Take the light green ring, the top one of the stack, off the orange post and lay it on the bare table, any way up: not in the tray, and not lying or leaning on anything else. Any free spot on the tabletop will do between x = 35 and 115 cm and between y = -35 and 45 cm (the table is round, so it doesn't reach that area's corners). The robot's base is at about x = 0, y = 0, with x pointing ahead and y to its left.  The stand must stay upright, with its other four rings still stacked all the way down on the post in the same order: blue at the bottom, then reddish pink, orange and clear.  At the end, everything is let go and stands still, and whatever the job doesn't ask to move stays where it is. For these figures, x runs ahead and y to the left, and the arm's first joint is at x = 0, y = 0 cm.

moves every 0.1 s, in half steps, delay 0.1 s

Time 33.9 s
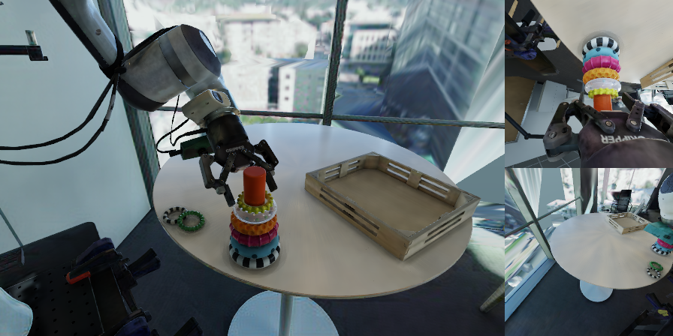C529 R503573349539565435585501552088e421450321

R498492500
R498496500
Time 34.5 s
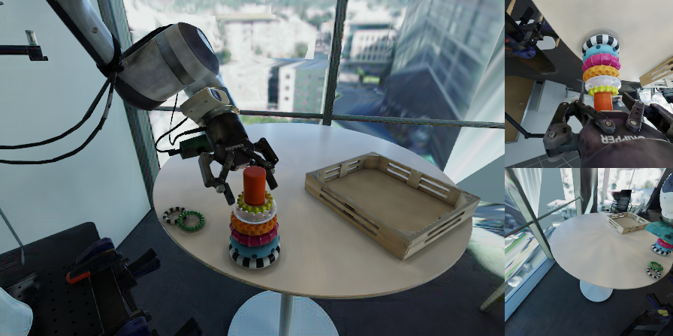C529 R503571348540564435585500552088e420449321

R500502502500500500460
R500502502500500500460
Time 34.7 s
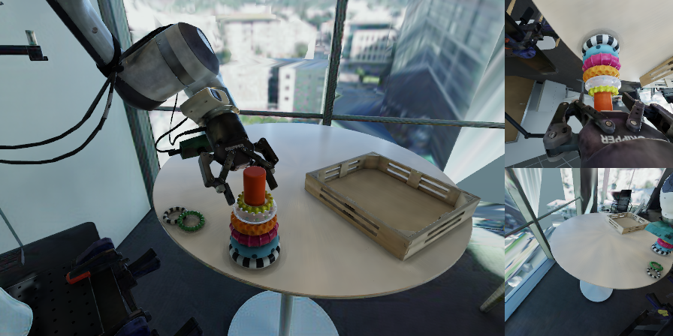C529 R503571348540564435585500552088e420449321

R500502502500500500460
R500502502500500500468
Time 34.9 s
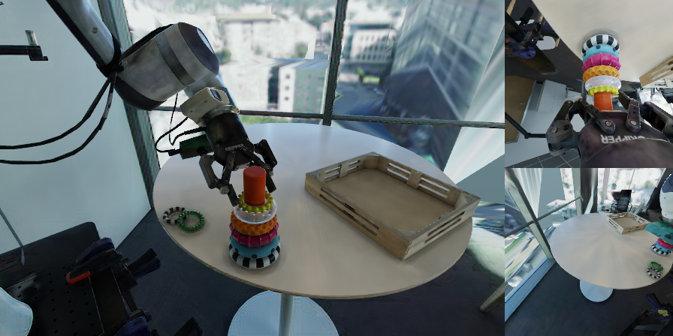C529 R503571349540564435585500552071e420449321

R500502502500500500477
R500502500500500500480
